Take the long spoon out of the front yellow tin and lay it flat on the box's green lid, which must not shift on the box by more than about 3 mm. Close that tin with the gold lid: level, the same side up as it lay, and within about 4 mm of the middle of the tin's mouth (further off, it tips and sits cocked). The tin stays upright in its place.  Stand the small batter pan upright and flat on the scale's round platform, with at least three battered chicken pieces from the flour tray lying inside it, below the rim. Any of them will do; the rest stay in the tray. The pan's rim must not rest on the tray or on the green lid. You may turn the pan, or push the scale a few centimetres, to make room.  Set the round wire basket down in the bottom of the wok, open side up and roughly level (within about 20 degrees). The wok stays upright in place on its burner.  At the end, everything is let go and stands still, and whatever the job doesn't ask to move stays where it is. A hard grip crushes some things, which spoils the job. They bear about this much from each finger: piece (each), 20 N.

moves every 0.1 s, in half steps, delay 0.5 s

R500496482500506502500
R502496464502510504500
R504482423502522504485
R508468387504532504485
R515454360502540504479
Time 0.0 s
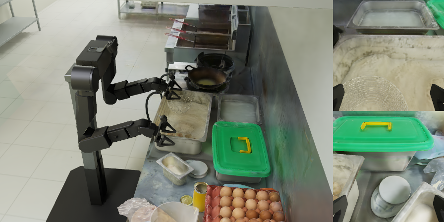C534 R516764583593536490490498400099e398776584 L528767697592537488487502401099e413776723

R514456350505542506488
R514460346503544508480
R509466342503544510488
R511470362505538508484
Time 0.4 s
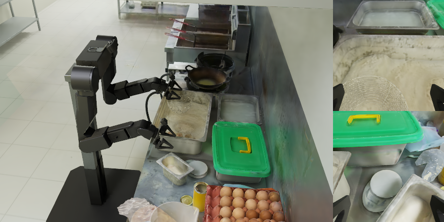C534 R514765574589542482480499402087e400776583 L528767697592537488487502401099e413776723

R509472376503534508492
R509484417503524506492
R508488445500514504500
R505498473500506502500
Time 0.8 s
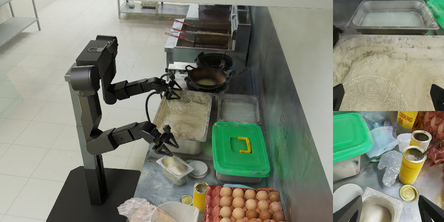C534 R515757543576549457450501413056e412774577 L528767697592537488487502401099e413776723

R504496483
R505494489
R505494491
R505494491
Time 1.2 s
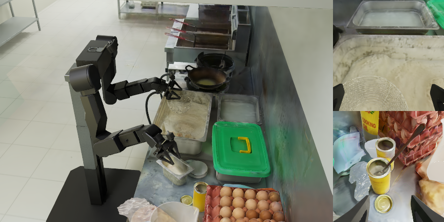C534 R516753527566553446437500423046e421771571 L528767697592537488487502401099e413776723

R505492491
R505494493
R504496496
hold
hold
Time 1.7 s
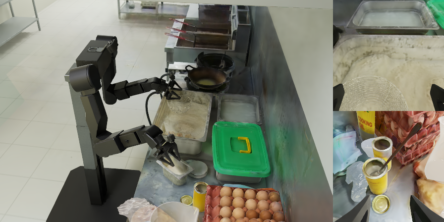C534 R516754525564554446436500424045e422770570 L528767697592537488487502401099e413776723

hold
hold
R507506491503502492500
R512514483508504483500
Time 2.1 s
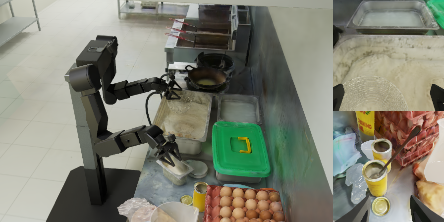C534 R516753524564553445435500424045e423770570 L528767697592537488487502401099e413776723

R527540467520506466500
R540556458527508453500
R545578449533510450494
R550584444534510446494
R551576446530510459492
R551572454523506473500
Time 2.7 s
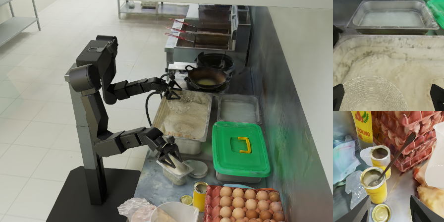C534 R518752520569546444434508425045e423770571 L528767697592537488487502401099e413776723

R555554468516502484495
R550544464512502495500
R539524470508500497500
R532518478
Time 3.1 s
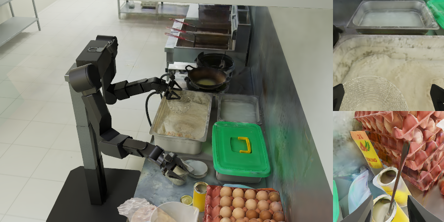C534 R527761507580525445440546434038e427770574 L528767697592537488487502401099e413776723

R517514494504498500494
R508512503502498500494
R505506508502498500488
R503504508502498500488
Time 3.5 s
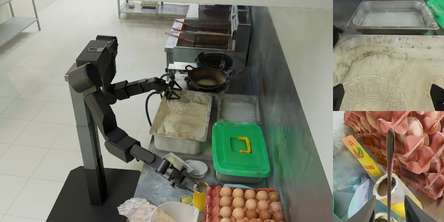C534 R537769499581520445444557440032e435767571 L528767697592537488487502401099e413776723

R503502508502498500488
R503502508502498500493
R503500506502500498493
R500500504500500498495
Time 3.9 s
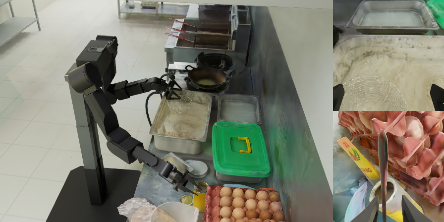C534 R540770497581521445444558441024e438764568 L528767697592537488487502401099e413776723

R500500504500500500495
hold
hold
R500504502500500500504
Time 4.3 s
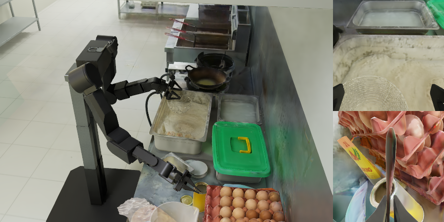C534 R540770497581521445444558441006e438764568 L528767697592537488487502401099e413776723

R500504502
R500504502
hold
R498488496
R497474492
R494458483
R493444477
R493432471
R492422465496502496500
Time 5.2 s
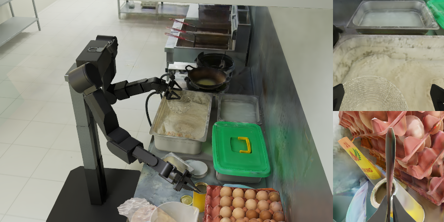C534 R540770497581521445445559441005e438764568 L528767697592537488487502401099e413776723

R494414458495502494500
R491412455495502494500
R489410457495502494500
R488406459495502494500
